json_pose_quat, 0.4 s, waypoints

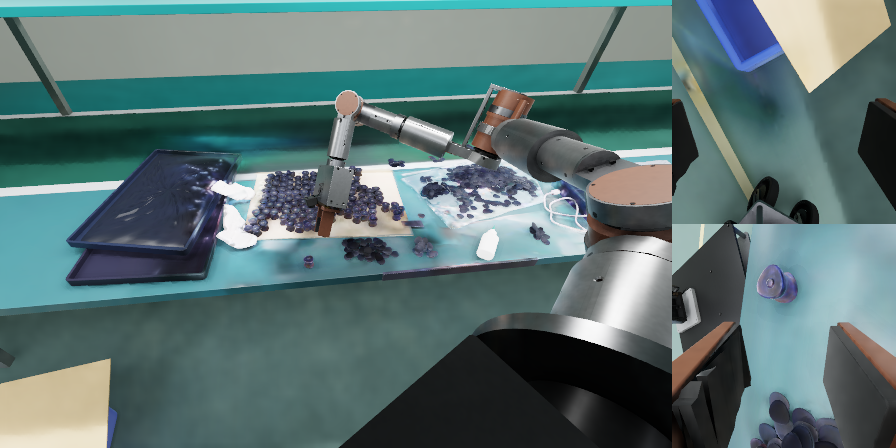R 588 -334 67, -34 49 -80, 82 -26 -51, 31. L 563 459 -35, 24 2 -97, 64 -76 15, 72. Base. Head -35 43. Camera 138 -45 582, 59 -43 -68, -58 -81 0
{"right": {"position": [0.588, -0.334, 0.067], "rotation": [0.313, -0.795, -0.520, 0.007], "gripper": 0.031}, "left": {"position": [0.563, 0.459, -0.035], "rotation": [0.035, 0.930, 0.348, 0.115], "gripper": 0.072}, "base": [0.000, 0.000, 0.000], "head": [-0.619, 0.749]}

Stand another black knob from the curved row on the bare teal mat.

{"right": {"position": [0.594, -0.366, 0.066], "rotation": [0.234, -0.896, -0.375, 0.050]}, "head": [-0.616, 0.750]}
